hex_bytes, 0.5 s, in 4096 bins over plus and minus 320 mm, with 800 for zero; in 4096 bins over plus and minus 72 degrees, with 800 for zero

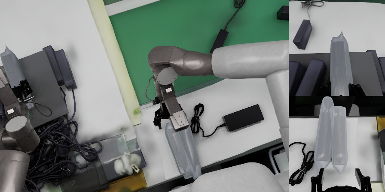R 88 1208 187, 15 87 -48, -95 0 -30, 69. L -411 1113 299, -30 62 73, 92 0 39, 32. Camera 1255, 0 97 22, 100 0 0

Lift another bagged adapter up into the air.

7E680182D8008008000217F5801807800800800FFF
